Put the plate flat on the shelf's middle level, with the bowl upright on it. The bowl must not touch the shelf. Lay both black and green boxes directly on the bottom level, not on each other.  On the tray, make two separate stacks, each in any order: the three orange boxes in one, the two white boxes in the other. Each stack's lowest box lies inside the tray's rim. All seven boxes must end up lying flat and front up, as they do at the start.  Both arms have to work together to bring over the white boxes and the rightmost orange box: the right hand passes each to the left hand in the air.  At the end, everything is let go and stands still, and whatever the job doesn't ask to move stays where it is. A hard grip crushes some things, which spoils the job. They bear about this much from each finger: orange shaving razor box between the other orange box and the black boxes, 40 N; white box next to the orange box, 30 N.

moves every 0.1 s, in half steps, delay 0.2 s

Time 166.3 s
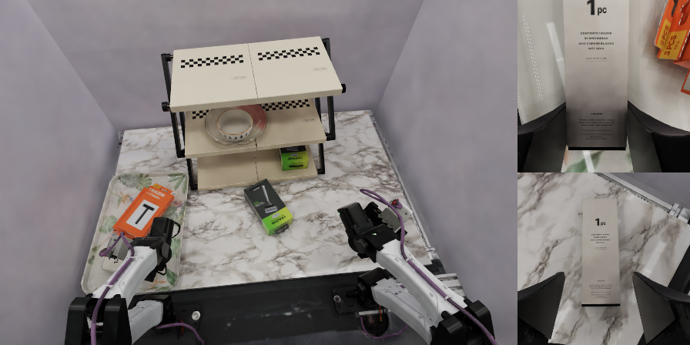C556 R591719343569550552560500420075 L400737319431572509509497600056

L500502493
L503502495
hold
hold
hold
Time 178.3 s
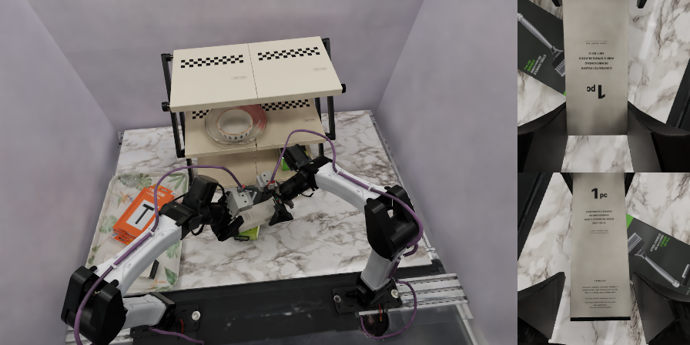C556 R497709350420551468464502593075 L477711343564573525539498408056

R541450520 L503496499
R554438526 L479496492
R564440518 L455496482
R574438512 L436496471501500498490
R584444504503500502494 L429496467500488500490
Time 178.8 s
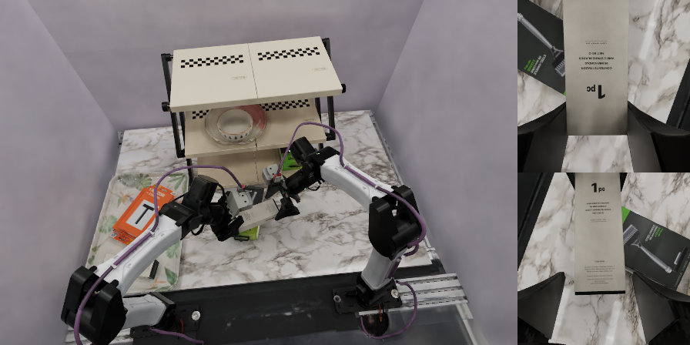C556 R503704353420552469465502594075 L476711343564573526539498408056

R590454491507502500494 L438498463498478499490
R576468483507502500495 L454502468497478498490
R538484476519508492486 L455504473494466499490
R505508473526516488493 L452506483493454500490
R482530475533524480486 L448508485495444501490
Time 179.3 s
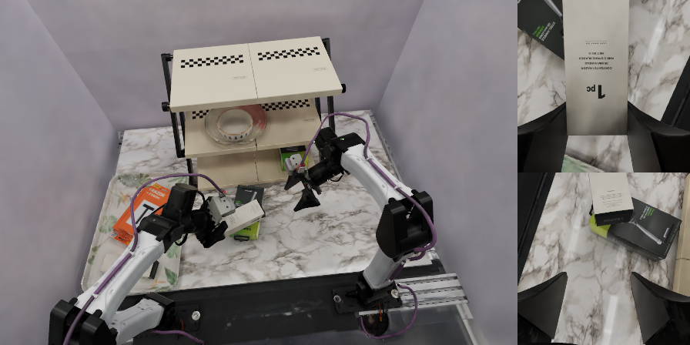C556 R516695355419553473468499595070 L466709339562571533546500411056

R466532491538530479486 L444506485495438501490
R460530516543534479493 L443506489495438501490
R461532530539538482486 L450506491495442501490
R468530537533538485486 L456510495493450503490
R473524540529534487493 L462512493493458503490
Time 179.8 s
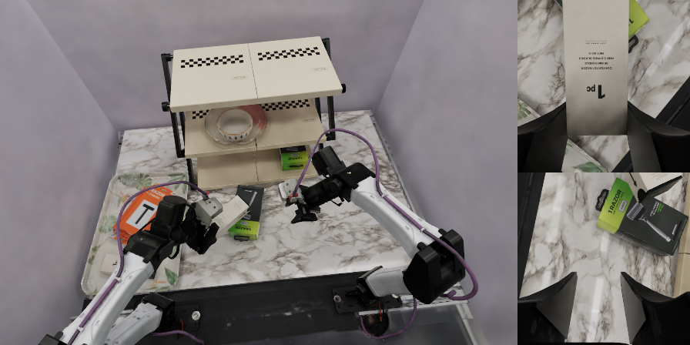C556 R514697343424564490474484595048 L457708335550570551571500430056

R478516540526530492488 L468512495493466503490
R480512537525526494490 L473510495496470502490
R483512532522524495493 L475510494496474502490
R483508527522522495500 L477508495496476502490
R482508526521520496500 L477508495496478502490
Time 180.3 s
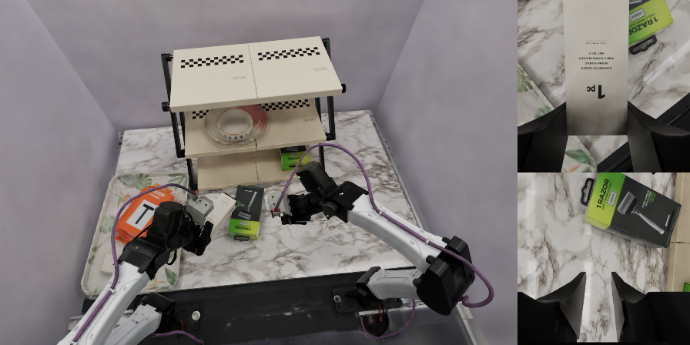C556 R510702343430571507483474595026 L452708334539571559584499446056

R485506526520518498500 L479508497498480503490
R488502528516514500500 L483508497498484503490
R491498530513512501500 L487508499498488503490
R492496528511510502500 L490508501498492503490
R492496525510508503500 L490508501498494503490
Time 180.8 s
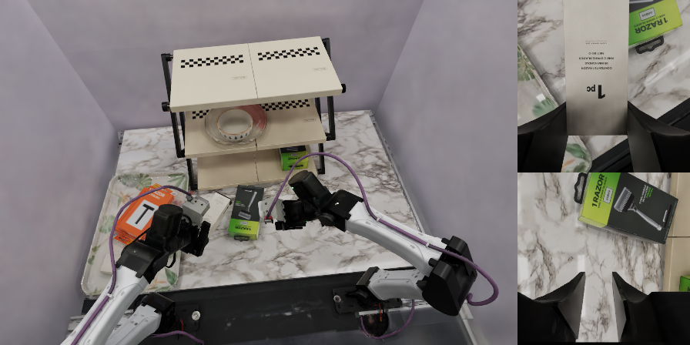C556 R508704343433573516488468594028 L450708333534571561589498454056

R491496523510506503500 L493508500498494503490
R490498520508504502500 L493508500
R494500513 L496506500
R496504507 L497504501
R499506502
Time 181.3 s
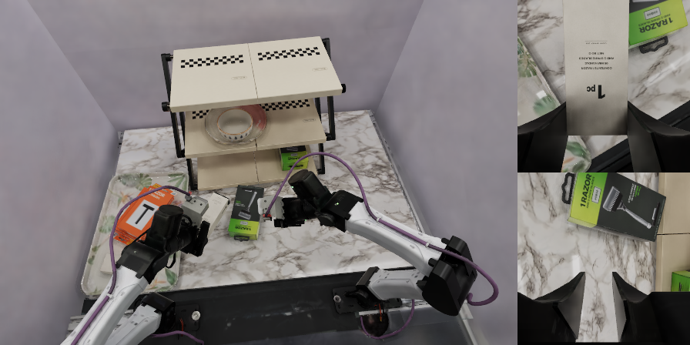C556 R508703345433571521491464593028 L450709334532572562590498456056

R500508500
R501508498
R501506498
R502504497
hold
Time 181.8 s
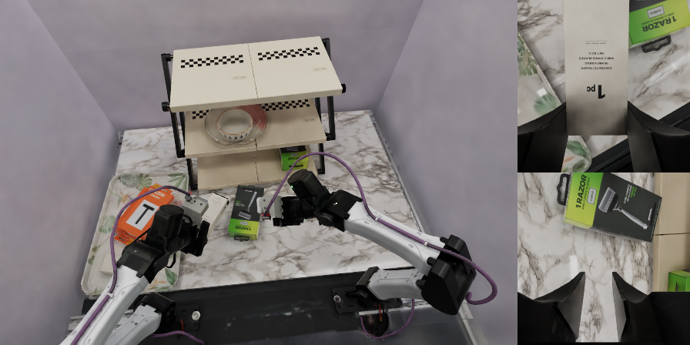C556 R507704347433571523492463592028 L449709334530573562590499457056

hold
R483514490510508495495 L487498494502484501490
R466526482523518488495 L473498491502468501490
R451538477533526485500 L457496486502454501490
R448536490540536484500 L445494486503444499490
R453530509545544487500 L441496485500438500490
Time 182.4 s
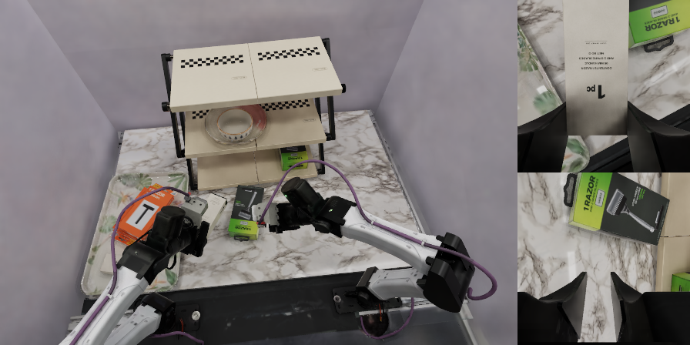C556 R505706344435572524490461592025 L449710333528573563592499460056

R453524516549548488500 L439498484500436500490
R456520515550550491500 L438500483499434502490
R455518513552550492500 L435496484502432501490
R454508514552548494500 L435492484503432502490
R447492515557548499500 L435488484503432502490
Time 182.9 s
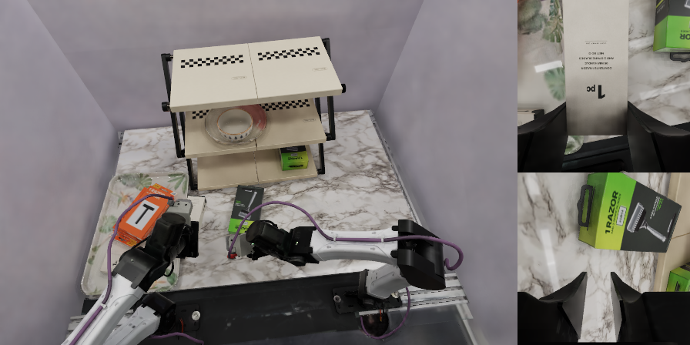C556 R494720336454574549492442581024 L440710330505573568600499494056

R446488512556546501500 L434484486505432503490
R452490506557546499500 L434480486505432503490
R460496501556544496500 L433476487508432502490
R469500500555544491500 L434476486507432504490
R479500499551540489500 L433478483506432506490
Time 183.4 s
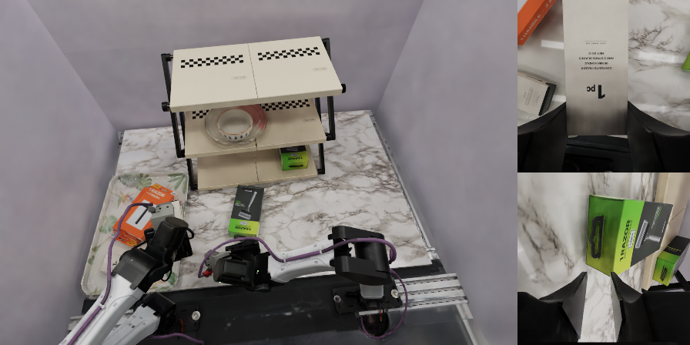C556 R483729333472561574499422563024 L431710327481574564596499529056

R487496499549538488500 L431478482506430506490
R502482504540528492500 L427478482505430508490
R514468508530518493500 L426478479505430508490
R523460512524512496500 L427476477506432509490
R515456514518508497500 L428476475505434510490
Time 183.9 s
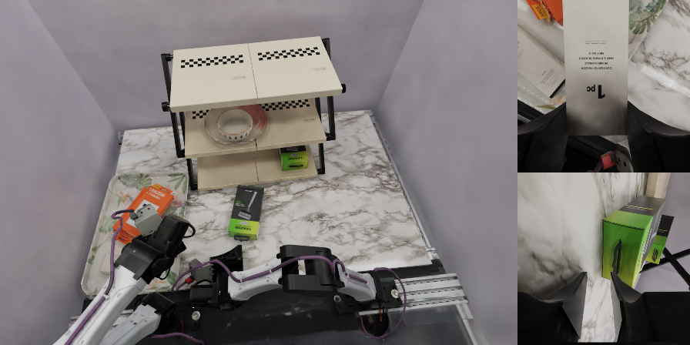C556 R475736331489546588504411546024 L424710325462575555581499558056

R505460510516504500500 L429478474504436509490
R501462510514504499500 L429478474503436511490
R499468509513502501500 L430476472503436511490
R500474507509502501500 L430476472502438513490
R501486505 L431478470500438512490
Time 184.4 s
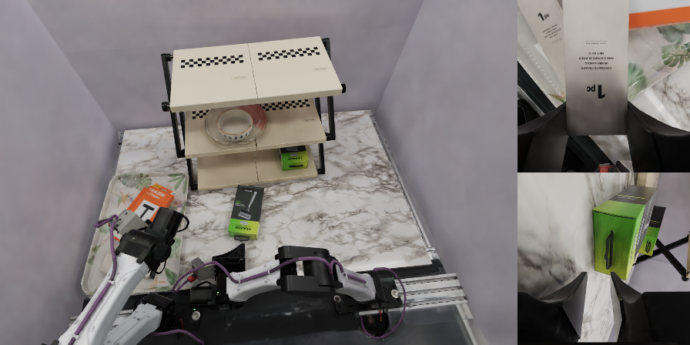C556 R477733332494540592504408540024 L414710322444575534551499586056

R502494504 L433480469499438513490
R499496502 L445506471499450513490
L454532475497464512490
L467550478497478512490
L472560481496486514490
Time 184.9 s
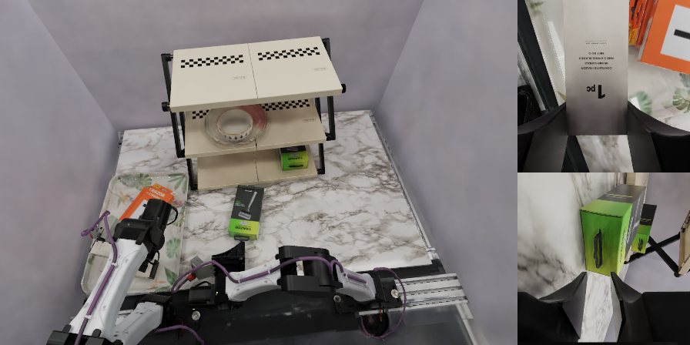C556 R478731332495536593503407536024 L405710320436575513518499598056

L478540489497492512490
L479530497500496512490
L479524499502496513490
L478524494499496513490
L478522489496496514490
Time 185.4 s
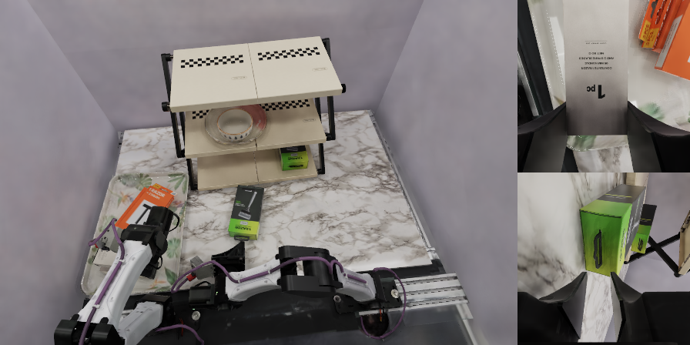C556 R477731332495536593503407536024 L404721318435575508511499599056

L478516489496498514490
L478514489496498514490
L479506488494498513490
L479504488494498513490
L479506488494498513490
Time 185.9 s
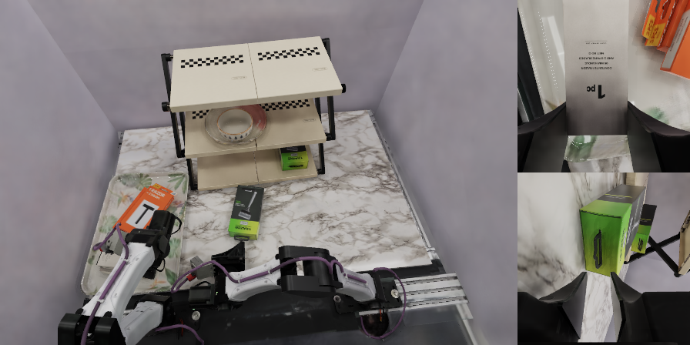C556 R477731332495536593503407536024 L404726318435575509511498599056

L479510485494498513490
L482512484493498512490
L484510484492498509490
L487506483491498506490
L490504482491498506490
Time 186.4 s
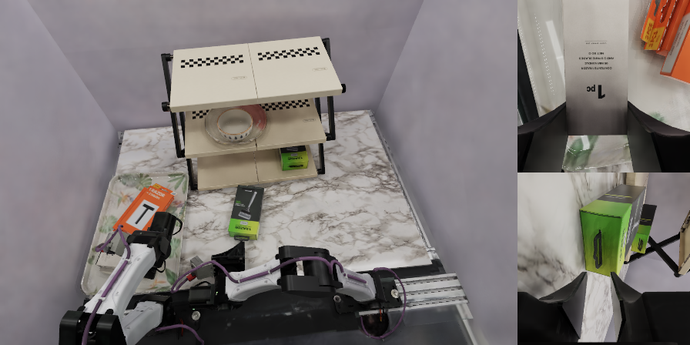C556 R477731332495536593504407536024 L403728319433573510511497599056

L490504482492498505490
L490504482492498505490
L490504482492498505490
L491502483491498504490
L491502483491498504490
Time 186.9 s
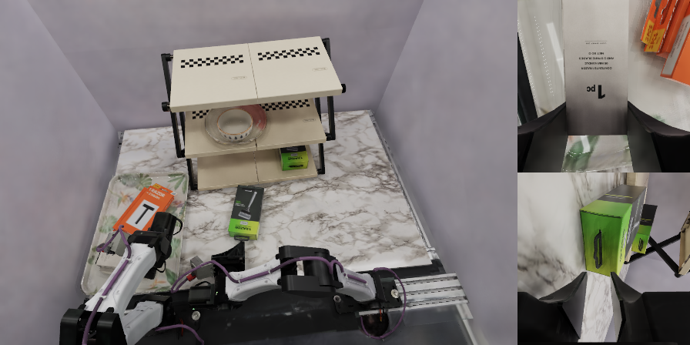C556 R477731332494536593504407537024 L402728319432573510511497599056

L493502484491498504490
L495500485493498503490
L496500488493498503490
L496500488493500503490
L496500488493500503490
L496500488
L496500488
L496500488
L497500489
L498500492
hold
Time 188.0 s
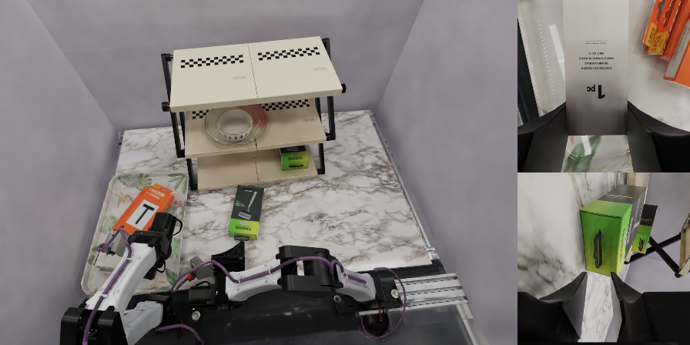C556 R477731332494537593504407537024 L402729319431572509510498599056

hold
hold
hold
hold
hold
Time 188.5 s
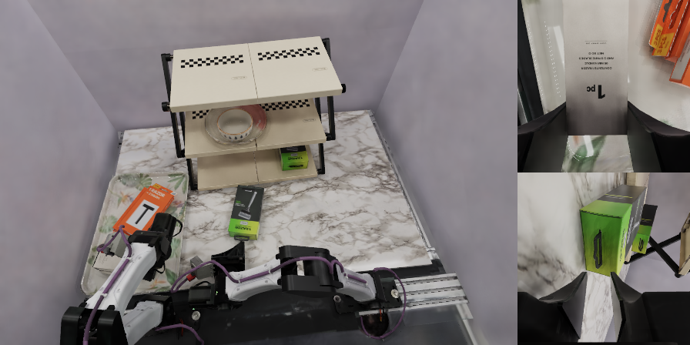C556 R477731332494537593504407537024 L401729317430571507510500600056

R498512515 L501500503501500498517
R499524529500502500500 L501500503501500498517
R500530539 L501500503503500499515
R507536546 L503498511
R512534535 L509484512505500499500
R508526519 L512472512505500499500
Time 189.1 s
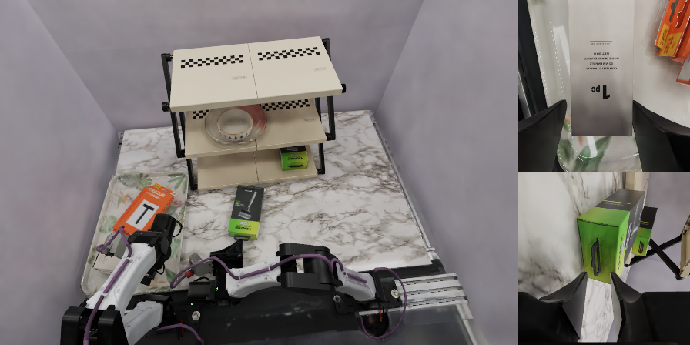C556 R476731336494536593505407537024 L401729316430571505510503600071

R504520509 L517456510505500499500
R505520510 L520444514508500498500
R509520508499500497495 L519434511508498498500
R509518505499500497495 L515428507508496498500
R509516505498502499492 L510422503508496498500
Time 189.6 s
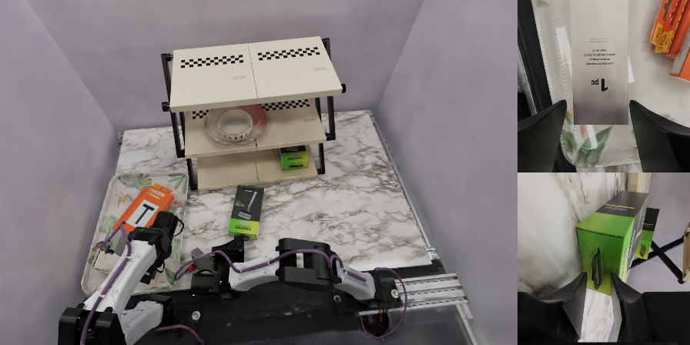C556 R477733339495536593505407536024 L402725316430571505511504599071

R510516503498500499495 L508418502508496498500
R510516503500500500481 L504416500507496497500
R510516503500500500484 L504416500505498499500
R509512505501502498491 L505440499
R507508504500502500494 L505464496
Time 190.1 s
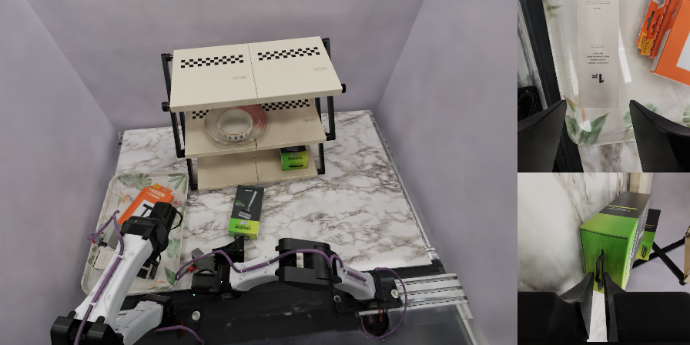C556 R477735339494537593504407537008 L404711317430571506510502599071

R503498490499502502495 L504484498
R501488479500502500495 L503488502505498499500
R501466475510502499495 L505488508508498498500
R497444470520502498495 L505488510508498498500
R495424474527500498496 L505488510508498498500
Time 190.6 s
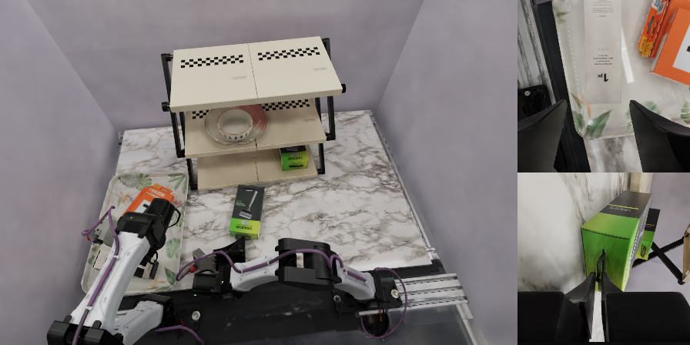C556 R477735340495536593503407536005 L404706316430571504510504599071

R491414476532500498496 L505492508508498498500
R492416481532498498497 L502496504
R492428486526498499497
R492432486523498500498
R489432487521498501498
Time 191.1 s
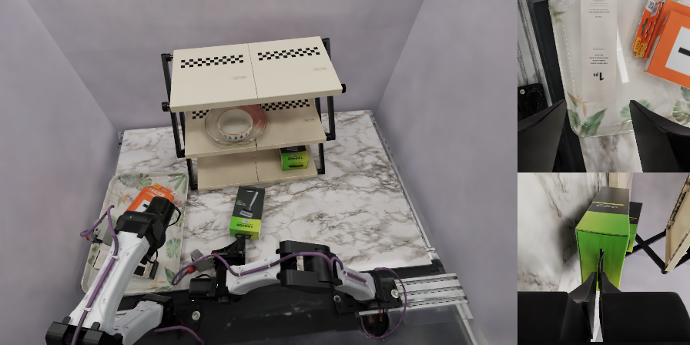C556 R478727338497528596501404528002 L404705317430571506509500600071

R488428486520498502499
R488432486520496502499
R490434485520496502499
R490436485520496502500
R490436485519496500500
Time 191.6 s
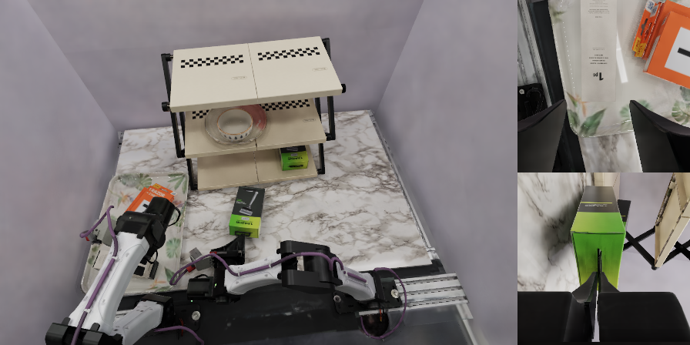C556 R478723338498523597500403523001 L404705317430571506509500600071

R489438484519496500500
R489442484516496500500
R489446484516496500500
R489452484513494501500
R489452484513494501500
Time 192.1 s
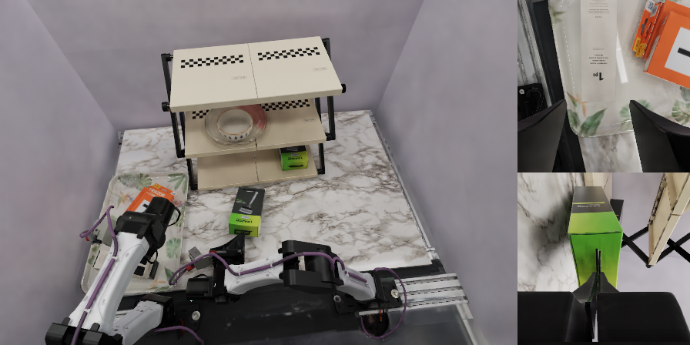C556 R478719338499519598501402519000 L404705317430571506509500600071

R489454484513496501500
R491458483513496498500
R494462487513496498500
R497466493513498498500
R501472503512500500500
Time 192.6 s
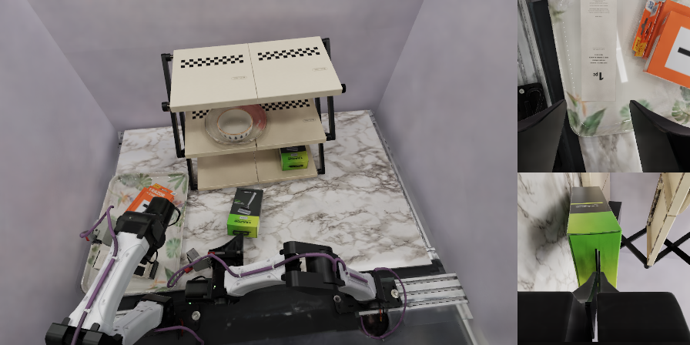C556 R477717336496519598501402519000 L404705317430571506509500600071

R503478507510502499500
R501486505507502500500
R502494504
hold
hold
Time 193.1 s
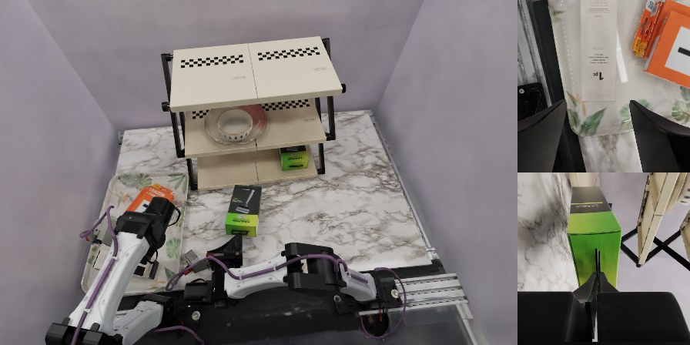C556 R477713336496514599500401514000 L404705317430571506509500600071

hold
hold
R499504502
R500504500
R500506500
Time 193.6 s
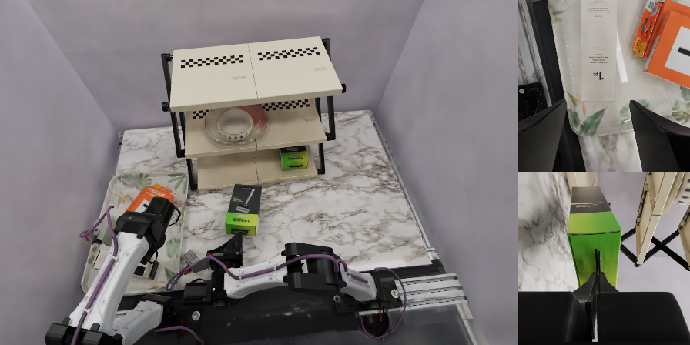C556 R476713336496513599500401513000 L404705317430571506509500600071

R500504500
R500506500
R500504500
R506492518498492499500
R511478532498484499500
R517462550498476499500
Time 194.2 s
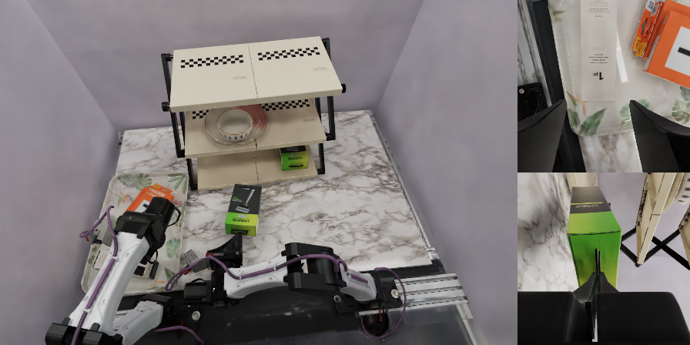C556 R476713336496513599500401513000 L404705317430571506509500600071

R504438563498470508500
R495436574496464511500
R494440583493456508500
R486448592494454506500
R473450598497456510500
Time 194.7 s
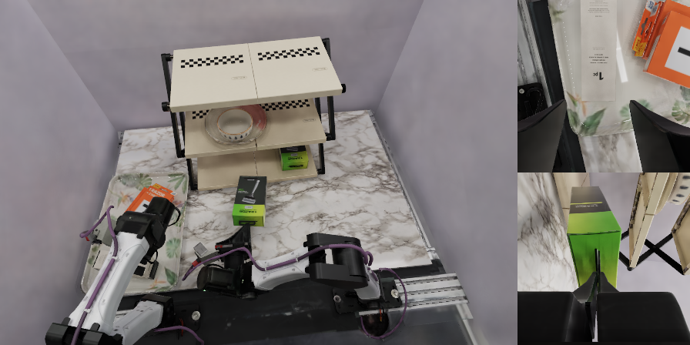C556 R483708343491512599496401512000 L404705317430571506509500600071

R453462593499460513500
R443484583498462511500
R442500577498464508500
R441506579498468508500
R438510584499470509500
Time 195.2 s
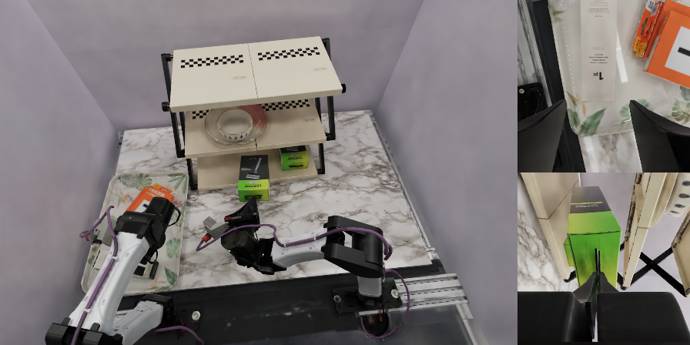C556 R487702361485514598495401513000 L404705317430571506509500600071

R434510586501470510500
R432508585500470512500
R433504584502470513500
R434504582502470515500
R435506580503468514500
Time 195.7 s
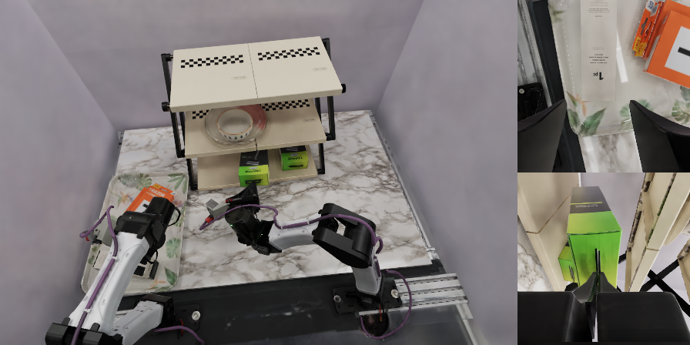C556 R487704377485517597492402516000 L404705317430571506509500600071

R436512578503468514500
R436514576503470514500
R435512573504470516500
R435510573506470518500
R438516561507470516500
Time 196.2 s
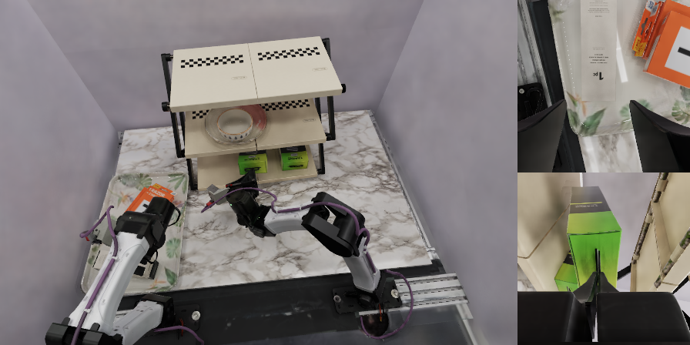C556 R486708391485519597491402518000 L404705317430571506509500600071

R441522551509470517500
R444532531507470516500
R444540515508470514500
R446550505504470512500
R450560502502470508500
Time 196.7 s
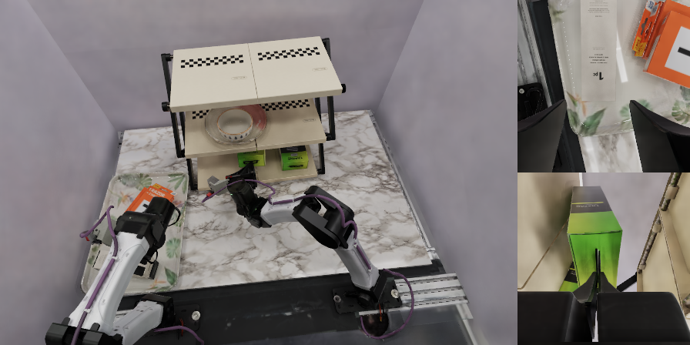C556 R484713402484517597495401516000 L404705317430571506509500600071

R453566497500470507500
R453570493498470503500
R455564494496470502500
R457564490495470501500
R460566490493472500500
